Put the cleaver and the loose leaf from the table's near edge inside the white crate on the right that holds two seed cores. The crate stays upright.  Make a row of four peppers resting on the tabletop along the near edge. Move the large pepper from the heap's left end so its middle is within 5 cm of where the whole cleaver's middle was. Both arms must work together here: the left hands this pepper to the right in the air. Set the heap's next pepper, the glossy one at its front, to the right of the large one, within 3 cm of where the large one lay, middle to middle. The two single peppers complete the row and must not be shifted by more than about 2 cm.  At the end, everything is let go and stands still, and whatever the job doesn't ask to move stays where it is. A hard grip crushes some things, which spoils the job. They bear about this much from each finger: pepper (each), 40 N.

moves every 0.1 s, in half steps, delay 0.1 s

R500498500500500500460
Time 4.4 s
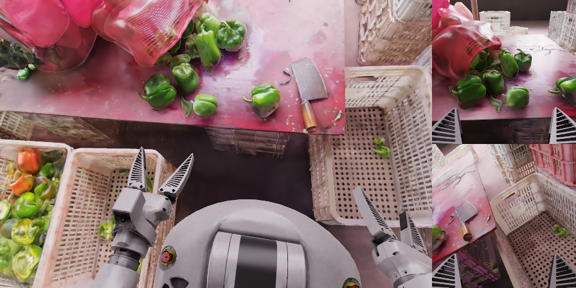C571 R566663259509561579583539460119e527633126 L444656292516538591598500482118e410622132

R500496500500500500460
R500496500500500500460e522498486
R502498500500500500484e522496486
R502502498500500500493
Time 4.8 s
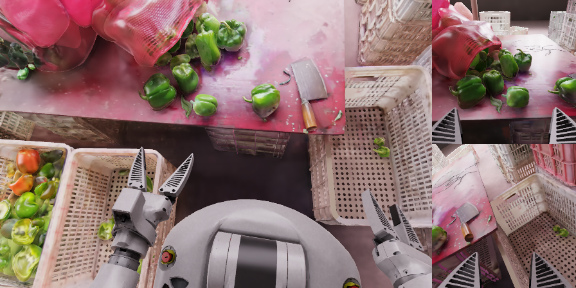C571 R566662260509561579583539460063e528633125 L444656292516538591598500482118e410622132

hold
hold
hold
hold
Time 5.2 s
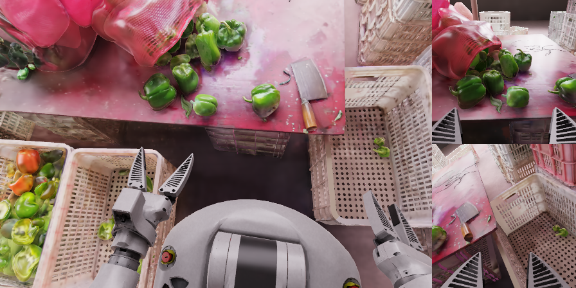C571 R566662259509561579583539460059e530633125 L444656292516538591598500482118e410622132

R497502509e503506508
R487510530502496502500e510518523
R473514561505490503500e519534546
R456518590507484503500e531546568
R439522613508478501500e538552587
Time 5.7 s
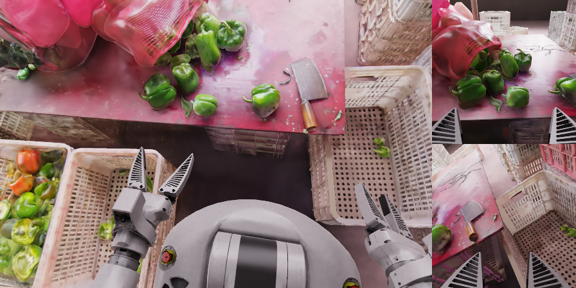C571 R562665267504560580584542464059e532637130 L444656292516538591598500482118e410622132

R428524631508474497500e545552606
R419524640505472493500e552550623
R422522644504470485500e558540635
R435522640502470475500e561528640
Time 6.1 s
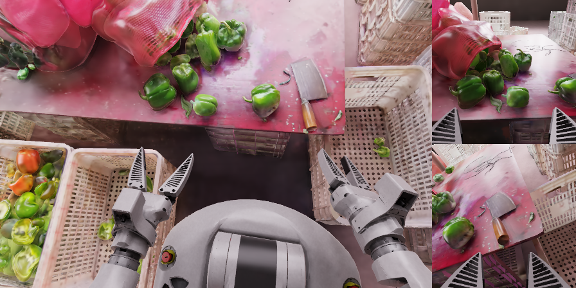C571 R545672292490558581589541482059e540646150 L444656292516538591598500482118e410622132

R450520633501470469500e563514640
R473518624499474466500e562502636
R499516611498480464500e558490624
R524512598500486462500e551482605
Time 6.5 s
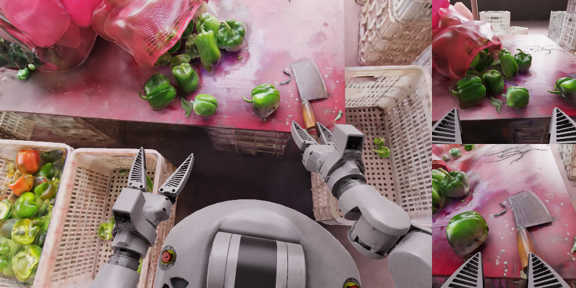C571 R534679316486561578598522500059e551649175 L444656292516538591598500482118e410622132

R535508580499490466500e542480586
R536502561500494474500e533480566
R529496540501496484500e520486539
R515494518501498494500e509494517
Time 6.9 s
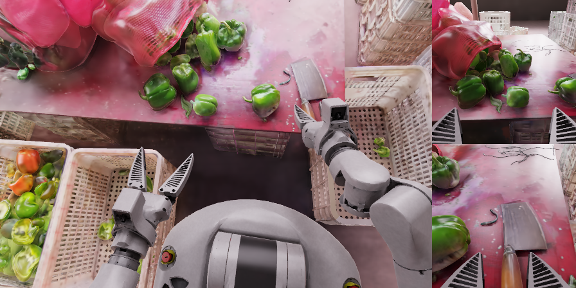C571 R539681329494564576600501506059e559646190 L444656292516538591598500482118e410622132

R503496506
hold
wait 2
R499508504496500499500
R499516504494500499500
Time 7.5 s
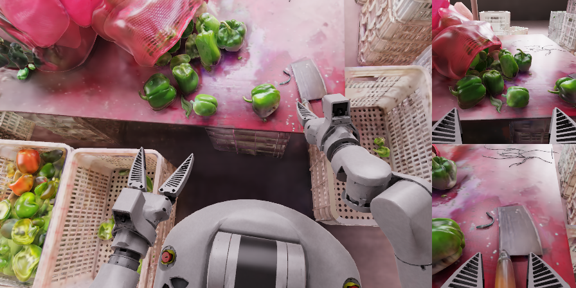C571 R541681331495565576600500507059e560645192 L444656292516538591598500482118e410622132

R499518506494500499500
R499518504494500501500e515492518
R499514504494500501500e519490517
R507510509
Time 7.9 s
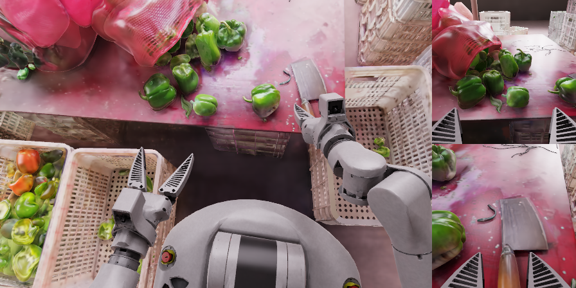C571 R539685331494568573600500507059e559644195 L444656292516538591598500482118e410622132

R503508508498500498500
R501510506496500499500
R499508504
R496508503496500501500e520490513
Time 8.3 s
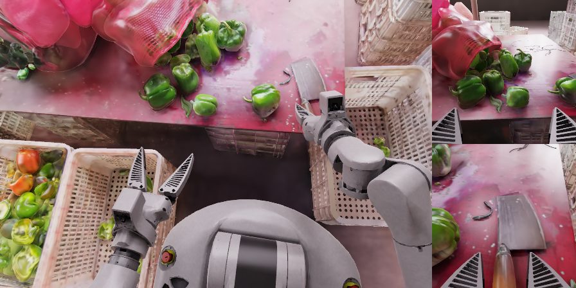C571 R541688333496570571600499507059e561643198 L444656292516538591598500482118e410622132

R498508502e524490512
R513502508500502498500
R505504505498500500500
R499504504
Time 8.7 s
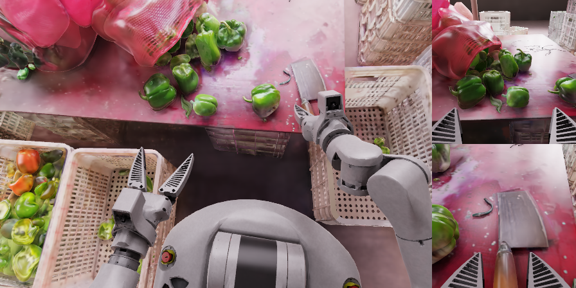C571 R541689333496572570600499507059e564642199 L444656292516538591598500482118e410622132

R496504503498500500500
R496506501e518490509
R498506500496500501500e522490511
R511502506
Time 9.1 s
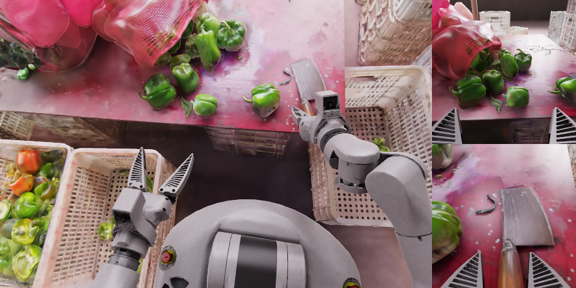C571 R539691333495573568600500508059e565641201 L444656292516538591598500482118e410622132

R505502507
R501506504498500500500
R501504504
R496504503498498500500
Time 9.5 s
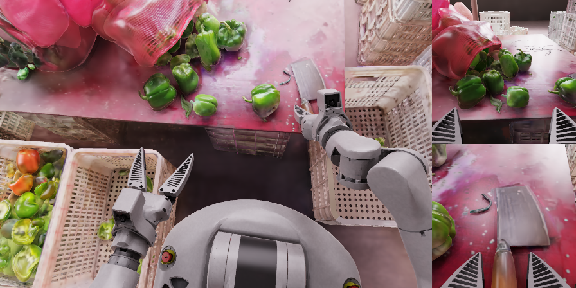C571 R541692334496574567600500507059e566640202 L444656292516538591598500482118e410622132

R494504501e513492506
R498500500e513494504
R507496503
R504496501
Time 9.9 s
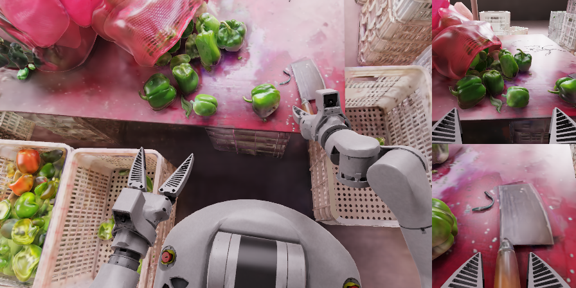C571 R540693333495575566600500508059e567639203 L444656292516538591598500482118e410622132

R502496502
R502496502
hold
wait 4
R500500500500500500460
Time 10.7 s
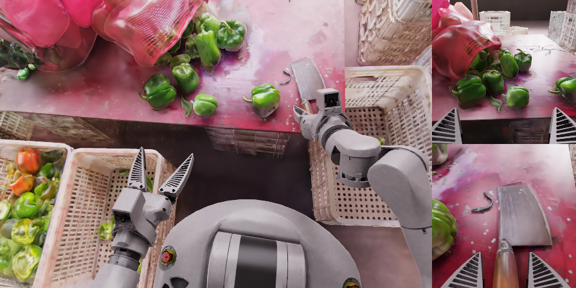C571 R540693334495574567600500508059e568639203 L444656292516538591598500482118e410622132

R500500500500500500460
R500500500500500500460
R500500500500500500473
R500500500500500500473
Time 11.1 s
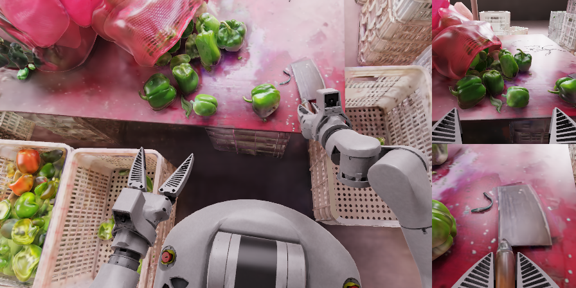C571 R540693334495574567600500508027e568639203 L444656292516538591598500482118e410622132

R500500500500500500473
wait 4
R502482500
R506464497502502500490
R522446488506508499490
R536442474508512501490
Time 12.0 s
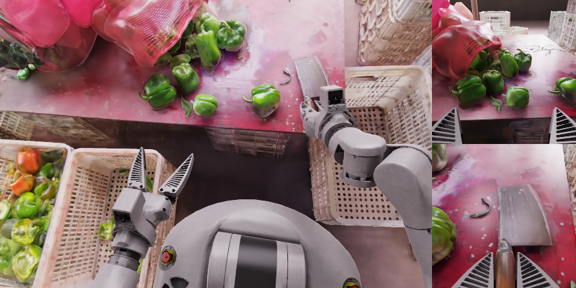C571 R542687334496573568600500505027e568639203 L444656292516538591598500482118e410622132

R545448465510516500490e513512457
R547454462510516498490e513512453
R531476477506510499490
R506496489
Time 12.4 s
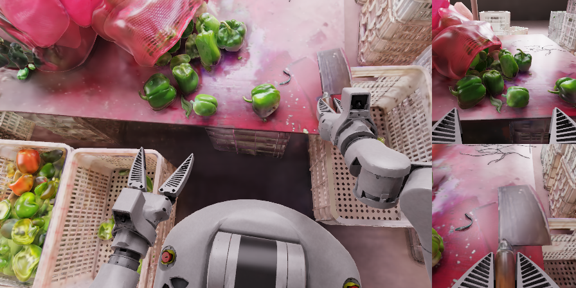C571 R551676328504568573600499495027e569641196 L444656292516538591598500482118e410622132

R497504496
hold
hold
R507500503e494502499
R524502508502506502490e483506497
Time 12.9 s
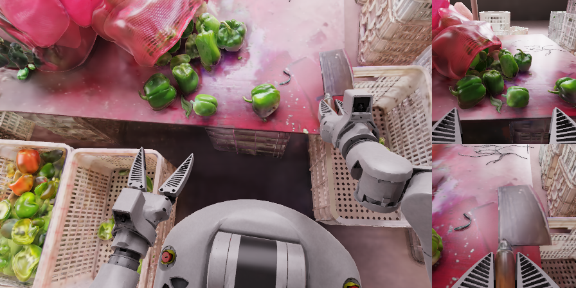C571 R552676328504568573600500494027e569642195 L444656292516538591598500482118e410622132

R546514511503510506490e470514491
R565530504501514508490e457518483
R583554487497518509490e448520480
R588576466491520509490e446520476
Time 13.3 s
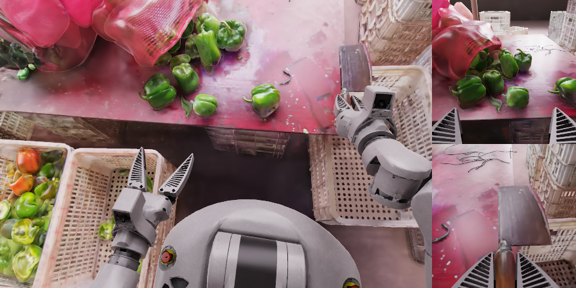C571 R563676330508566575599502487027e564643194 L444656292516538591598500482118e410622132

R589594445488522512490e447516474
R576600433486520512490e452514475
R556592432485516508490e460510478
R527564451489508506490e473506486
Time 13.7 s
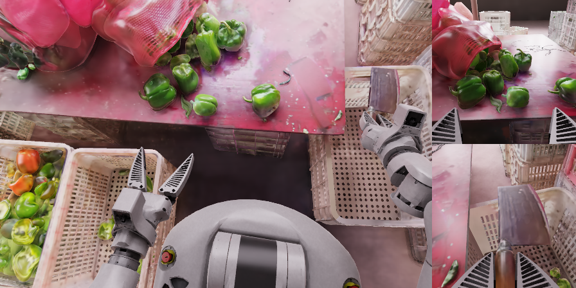C571 R585693320516571568595507469027e554647189 L444656292516538591598500482118e410622132

R505530479495502505490e489502494
R497512494
R496506499
R496502499
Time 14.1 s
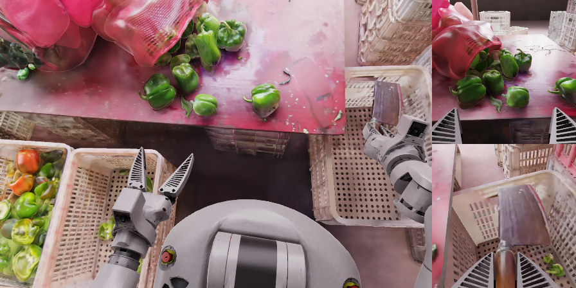C571 R588698316517574565594508467027e552647188 L444656292516538591598500482118e410622132

R496502499
R496502499
R496502499
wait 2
R498506500e500500498
R500524502498502500490e498500502
R505550503494502503490e499498508
R505572505490502504490e499496516
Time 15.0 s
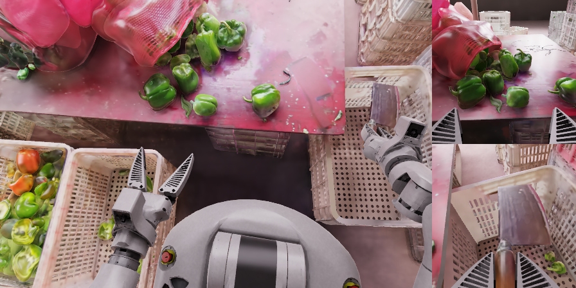C571 R587703316516575564594509466027e552647188 L444656292516538591598500482118e410622132

R505586507490504504490e499496522
R505602503488504504490e498494523
R505616495486502502490e498494527
R504622489486500500490e498492529
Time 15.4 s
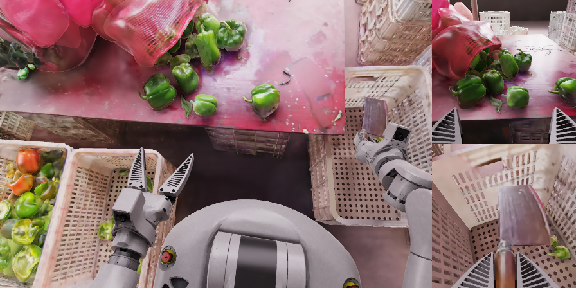C571 R588722315514581557593509464027e552646191 L444656292516538591598500482118e410622132

R503626479486500500490e499492531
R503624469484498501490e499490531
R500618462484496499490e499490533
R499610456485494496490e499490531
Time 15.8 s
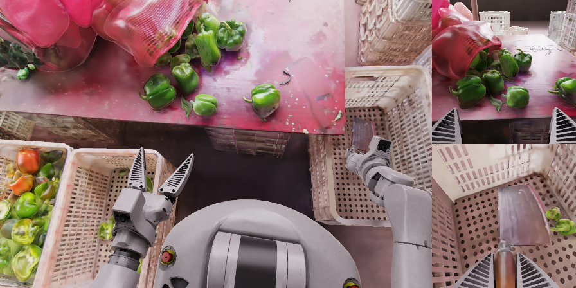C571 R589748308513587547593506463027e551645197 L444656292516538591598500482118e410622132

R500600451485492496490e498490529
R500586449486492498490e498490529
R499568456488492498490e498490525
R498554462491492497490e499492516
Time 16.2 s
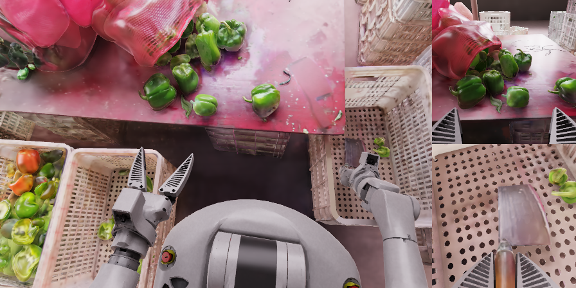C571 R588768297512592538595501467027e551643202 L444656292516538591598500482118e410622132

R499542466493494497490e498496511
R501524478495496497490e497496507
R499510492e499498504
hold
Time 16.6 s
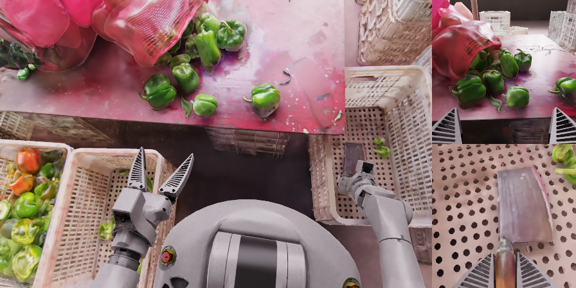C571 R588776291512593535595499470026e551642204 L444656292516538591598500482118e410622132

hold
R501498504
R501498504
R503498504
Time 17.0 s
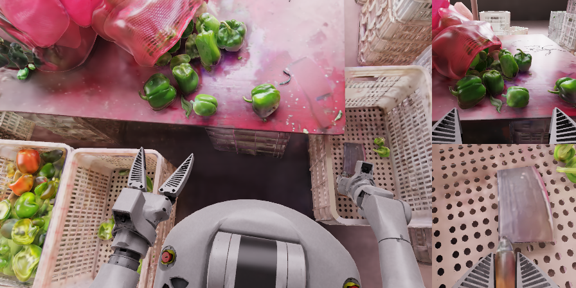C571 R588776291512593534596499471026e551642204 L444656292516538591598500482118e410622132

R502498502
hold
hold
hold
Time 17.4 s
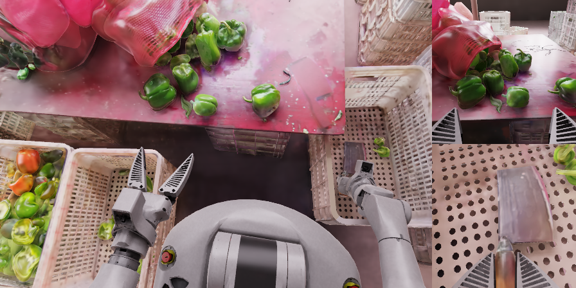C571 R588775292512593535596498471026e551642204 L444656292516538591598500482118e410622132

hold
R500500500500500500540
R500500500500500500540
R499474496500500500540
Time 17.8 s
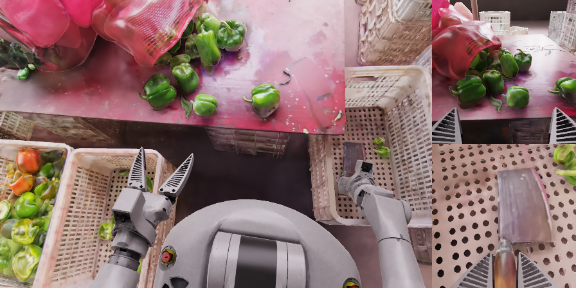C571 R588775292512593535596498471043e551643203 L444656292516538591598500482118e410622132

R499450494500500500540
R501420482500500500540
R501400478502502500540
R501392478506502499523
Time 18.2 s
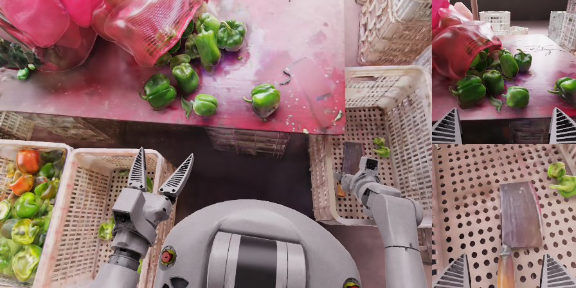C571 R588762292513592536596498471103e551646194 L444656292516538591598500482118e410622132

R497392478510502498510
R497390480514502496500
R495392481515502496500
R493392483516502497500
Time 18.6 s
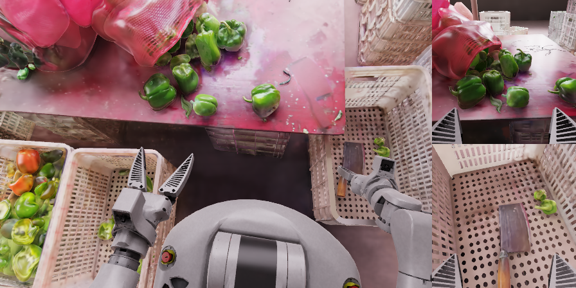C571 R588738290515588544595499470118e549649180 L444656292516538591598500482118e410622132

R494392485516500497500
R484392499514496500500e501502465
R473394510514494502500
R468402525512490502500
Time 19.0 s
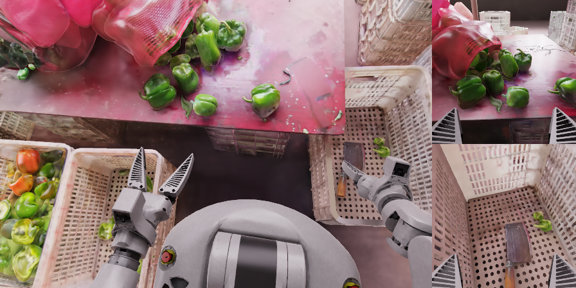C571 R584716290515582555596502471118e548649172 L444656292516538591598500482118e410622132

R453410536511486506500
R449414551511482506500
R456420558509480505500
R445424561509478507500e570484548
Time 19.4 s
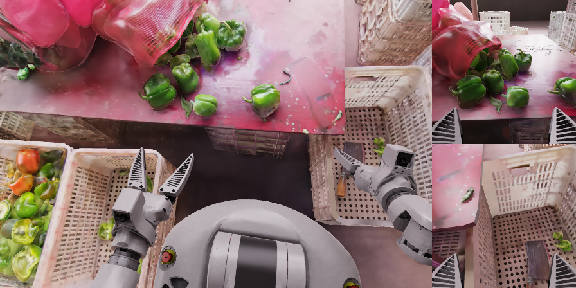C571 R574700297505579562598508481118e554649173 L444656292516538591598500482118e410622132

R449424563509478507500
R448422565509480509500
R442422566509478509500
R442422566511478508500
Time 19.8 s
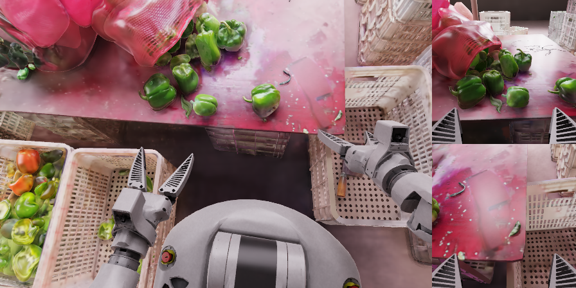C571 R559684310488574566599517499118e566645184 L444656292516538591598500482118e410622132

R439420564512478510500
R435420565510478511500e552462561
R435418565510478511500e558454562
R454416570511482508500
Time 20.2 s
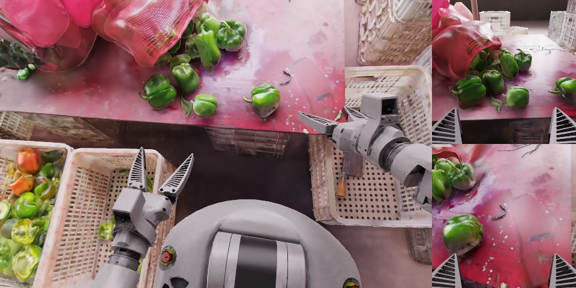C571 R543670321470568567595524517118e573639196 L444656292516538591598500482118e410622132

R446414569511480508500
R442414570511480508500e535446567
R442412570512480510500e537438565
R477438548509490507500
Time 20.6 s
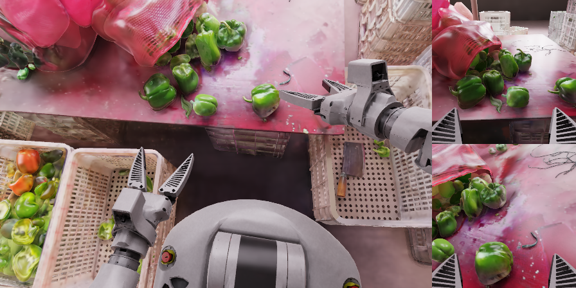C571 R529656333455562565589530534118e579631208 L444656292516538591598500482118e410622132

R504468526
R507494507
R505498505
R505498503
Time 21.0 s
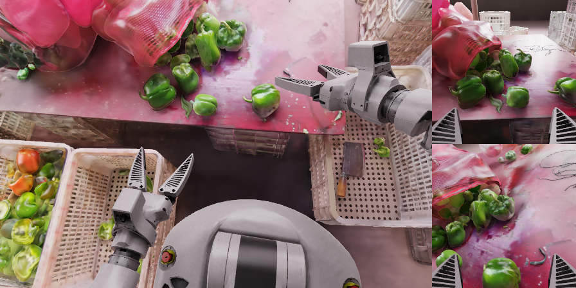C571 R527650337452559565588530537118e582627212 L444656292516538591598500482118e410622132

R503498504
R503498504
R502498502
hold
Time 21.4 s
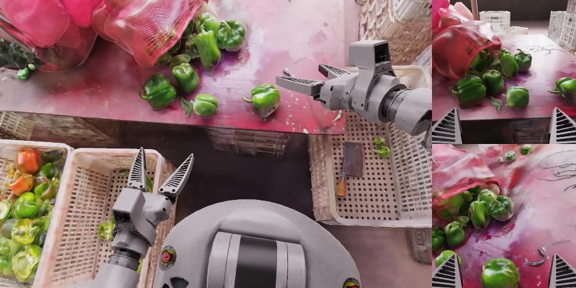C571 R528650337453559566588530537118e582627212 L444656292516538591598500482118e410622132

hold
L495508509e501508508
L485530531500496502500e504528528
L470556564500492502500e507554556
L455570596502488502500e512574585
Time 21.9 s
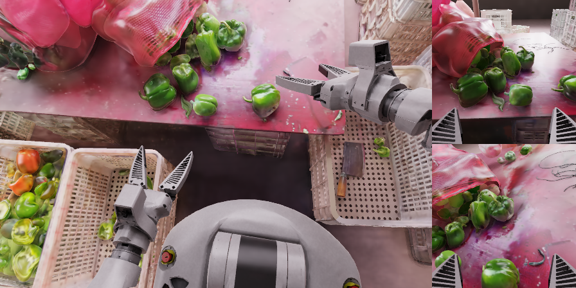C571 R528650337453559566588530537118e582627212 L442661296515539591599501484118e411626136

L444570622504486501500e515580607
L445562636504486499500e517578623
L447550640504486497500e518566627
L454534631503486495500e517552621
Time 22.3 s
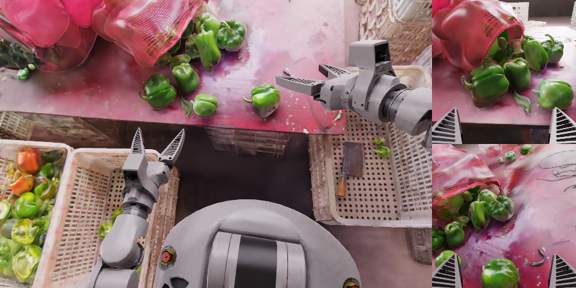C571 R528650337453559566588530537118e582627212 L431676318506539592600502493118e413639155

L466518607503490495500e516534599
L481504570504494497500e510520563
L493496532e505508530
L496494511
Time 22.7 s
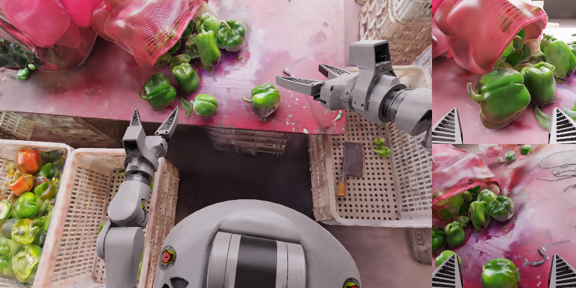C571 R528650337453559566588530537118e582627212 L426681335501538593600500499118e416646171

L494496503
L496498503
L496498503
L496498503
L496498501
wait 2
